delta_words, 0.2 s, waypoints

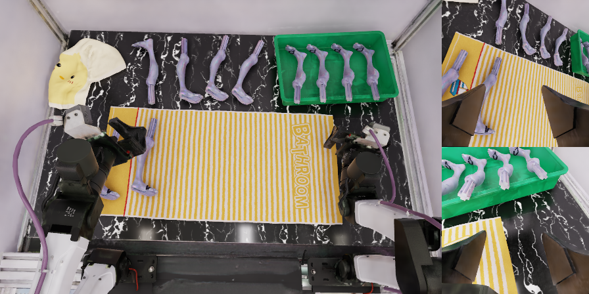R 380 824 309, 28 20 94, 96 3 -29, 86. L -223 695 254, 9 43 90, 88 -45 13, 86. Camera 911, 1 95 31, 100 -1 0

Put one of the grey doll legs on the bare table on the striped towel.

L right 17 away 61 tipnear 1 cw 2 tipleft 6
